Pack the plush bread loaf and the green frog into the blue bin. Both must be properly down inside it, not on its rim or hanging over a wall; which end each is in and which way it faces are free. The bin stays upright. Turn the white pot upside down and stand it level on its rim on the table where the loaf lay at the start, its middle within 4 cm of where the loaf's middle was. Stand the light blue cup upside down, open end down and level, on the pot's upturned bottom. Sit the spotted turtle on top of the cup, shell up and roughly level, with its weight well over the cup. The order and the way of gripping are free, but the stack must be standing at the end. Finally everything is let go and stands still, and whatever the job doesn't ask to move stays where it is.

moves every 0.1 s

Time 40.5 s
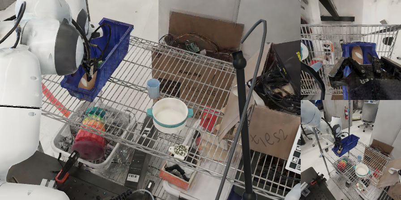C547 R437746512498600494409500541062e437626408

R523462475505514493500
R535477470506519490500
R543489470508521488500
R532498478507515490500
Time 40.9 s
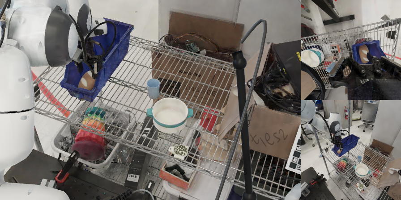C547 R446738505504600497418505558062e436615401

R531500479507516489500
R532500481508517488500
R525499487507513490500
R528498486508514490500
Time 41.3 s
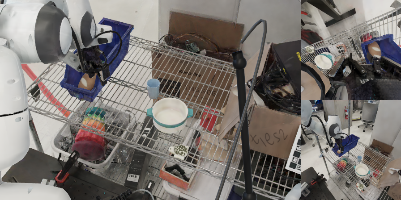C547 R455739498513599500430509571062e435610398

R533497485509517489500
R527497489507513490500
R529497487508514490500
R531497486509516489500
